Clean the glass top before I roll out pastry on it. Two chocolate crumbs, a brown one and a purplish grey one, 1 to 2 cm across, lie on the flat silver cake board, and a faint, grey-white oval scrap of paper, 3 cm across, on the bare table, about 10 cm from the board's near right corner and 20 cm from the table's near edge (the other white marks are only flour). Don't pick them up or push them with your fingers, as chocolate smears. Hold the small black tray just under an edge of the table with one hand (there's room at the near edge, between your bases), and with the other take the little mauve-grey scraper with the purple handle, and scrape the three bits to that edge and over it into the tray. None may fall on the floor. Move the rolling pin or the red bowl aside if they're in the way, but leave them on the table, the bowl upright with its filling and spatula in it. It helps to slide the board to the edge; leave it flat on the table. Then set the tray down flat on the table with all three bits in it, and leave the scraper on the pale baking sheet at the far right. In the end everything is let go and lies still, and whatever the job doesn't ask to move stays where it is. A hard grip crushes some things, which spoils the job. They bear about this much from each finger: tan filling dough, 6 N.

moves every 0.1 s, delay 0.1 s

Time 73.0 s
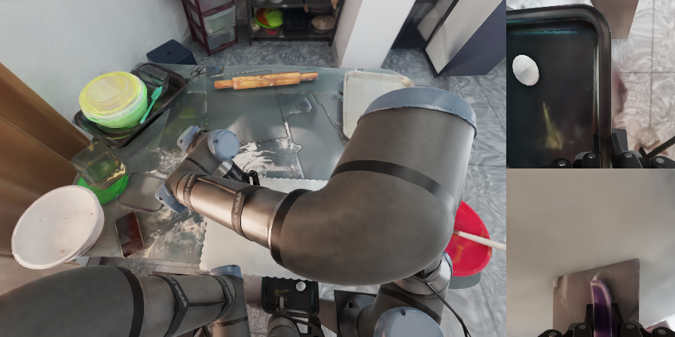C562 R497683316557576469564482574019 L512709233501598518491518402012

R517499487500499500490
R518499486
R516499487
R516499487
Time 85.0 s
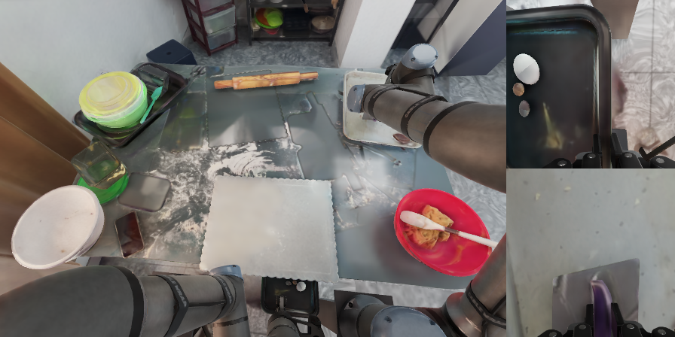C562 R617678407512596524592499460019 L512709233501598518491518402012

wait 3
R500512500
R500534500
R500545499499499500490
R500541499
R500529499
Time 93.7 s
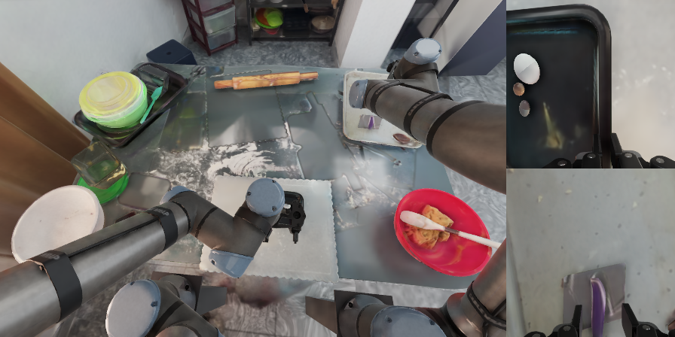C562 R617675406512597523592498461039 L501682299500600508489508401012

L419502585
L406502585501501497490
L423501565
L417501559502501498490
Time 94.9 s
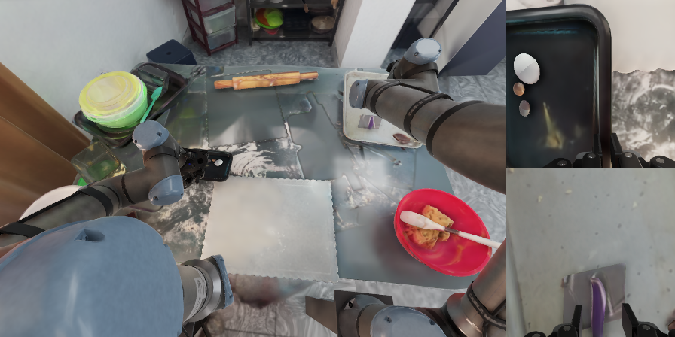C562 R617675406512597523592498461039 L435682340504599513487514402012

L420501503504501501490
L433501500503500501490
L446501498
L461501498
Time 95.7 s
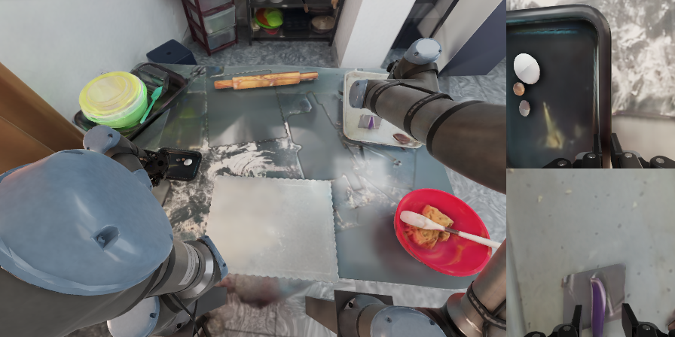C562 R617675406512597523592498461039 L408682340503598517486517402012

L499502500
hold
L499509500
L499522500
L500529500
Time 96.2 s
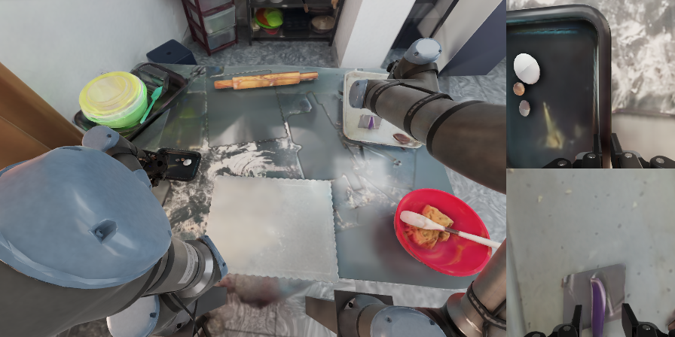C562 R617675406512597523592498461039 L407683340503598517486517402012

L501526499
L501519499
L501511499
L501506499
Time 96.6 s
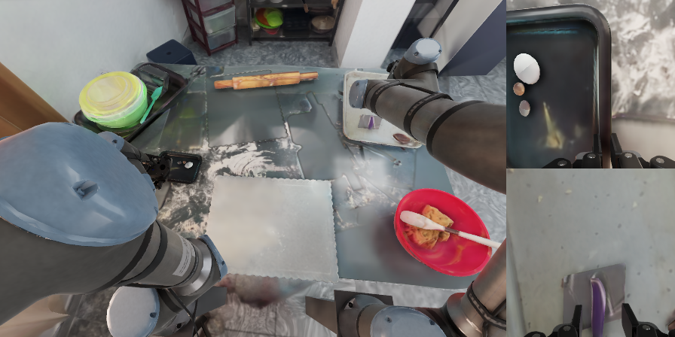C562 R617675406512597523592498461039 L407689341503598517486517402012

L501503499
hold
hold
L501498499
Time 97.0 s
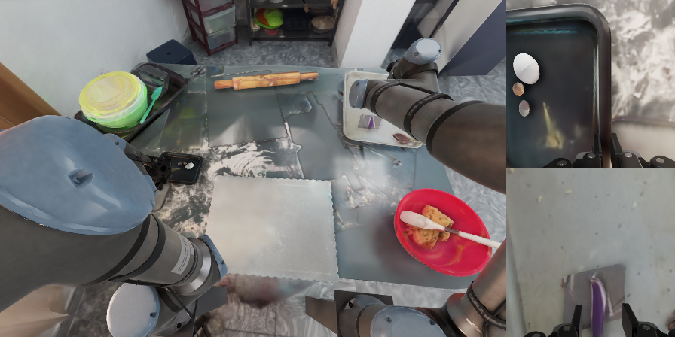C562 R617675406512597523592498461039 L407690340503598517486517402012

L500498499
L500498500
L500498500
hold
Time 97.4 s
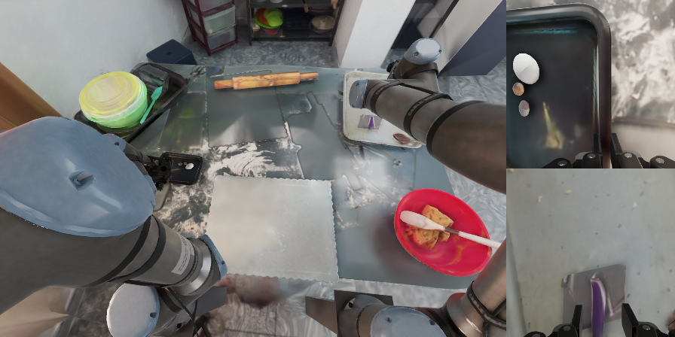C562 R617675406512597523592498461039 L408690340503599517486517402012

hold
hold
L499499501501500501520
L499500501500500501520
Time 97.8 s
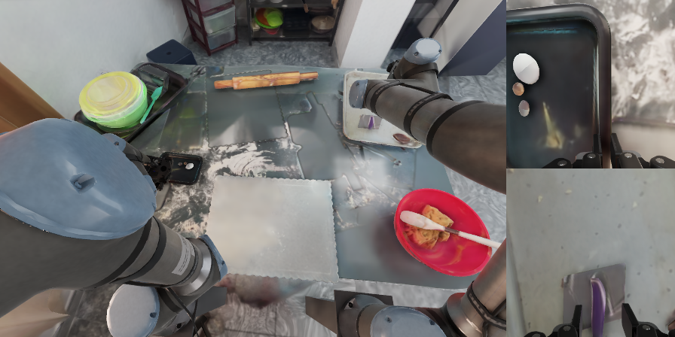C562 R617675406512597523592498461039 L408690340503599517486517402012

L499500501500500501520
L500500500500500500520
L500494499500500500516
L500488498
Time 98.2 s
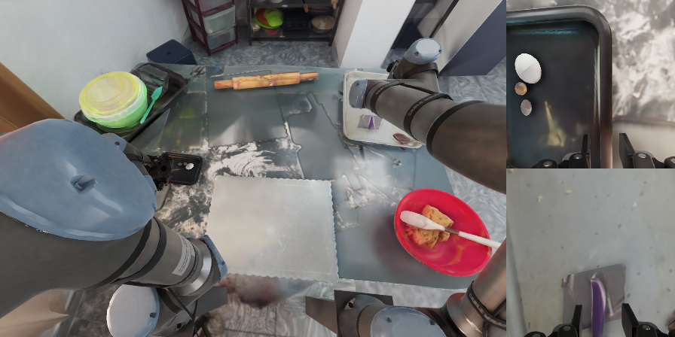C562 R617675406512597523592498461039 L408690340502598517486517403031

L500483497
L499479496
L499477496
L499477496
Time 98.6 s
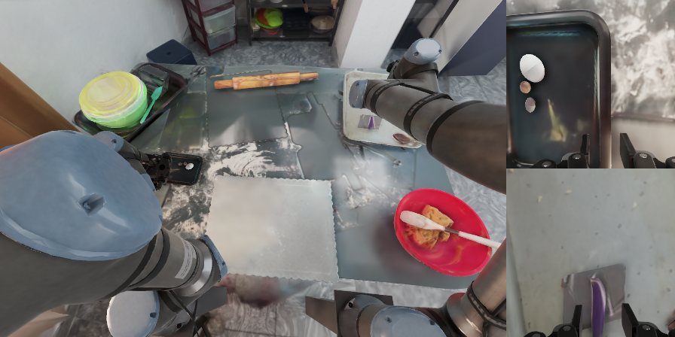C562 R617675406512597523592498461039 L407686340502598517486517402031

L500477495
L500476495
L500476495
L500476495
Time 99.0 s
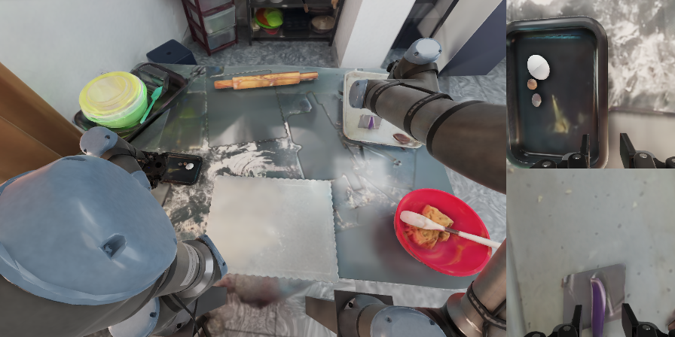C562 R617675406512597523592498461039 L407681339502598517486517402031

L500475496
L500476496
L500482497
L500488498
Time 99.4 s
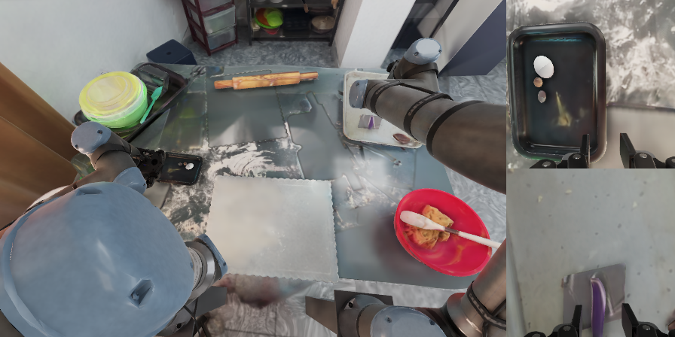C562 R617675406512597523592498461039 L407675338502598517486517402031

L500493498
L500497499
hold
hold
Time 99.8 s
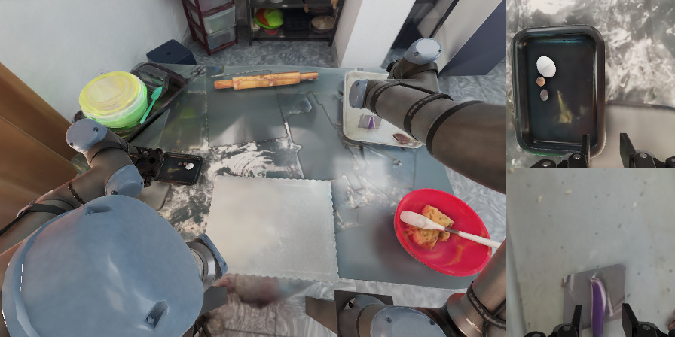C562 R617675406512597523592498461039 L407672337502598517486517402031

hold
hold
hold
hold
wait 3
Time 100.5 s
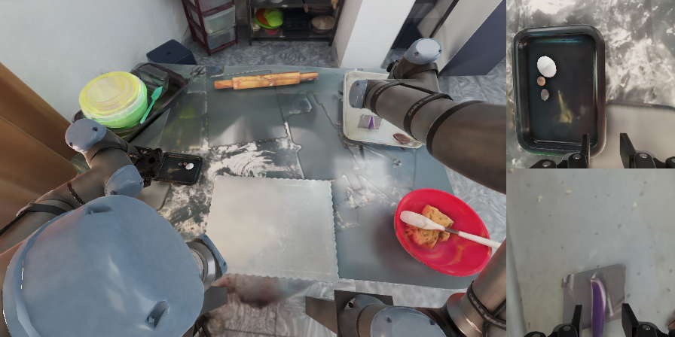C562 R617675406512597523592498461039 L407672337502598517486518403031

hold
hold
hold
hold
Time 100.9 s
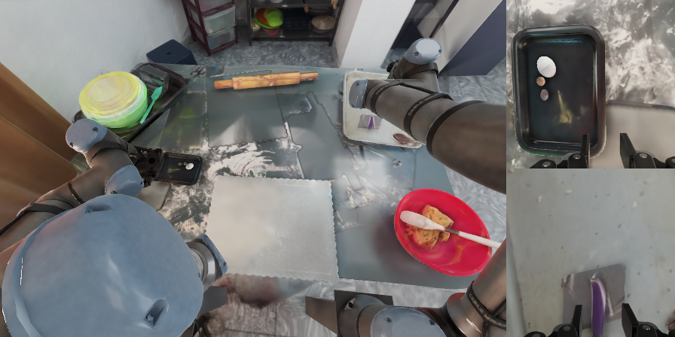C562 R617675406512597523592498461039 L407673337502598517486517403031

hold
hold
hold
hold
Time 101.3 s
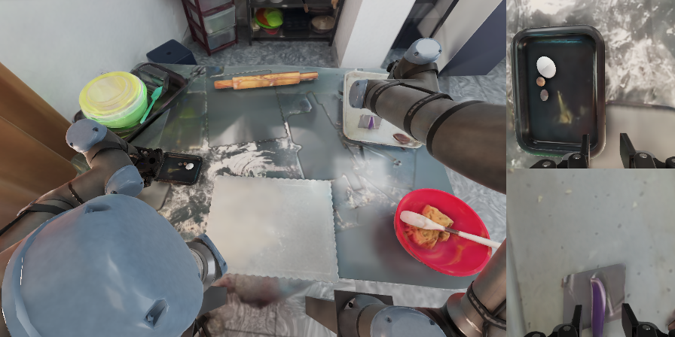C562 R617675406512597523592498461039 L407673337502598517486517403031

done
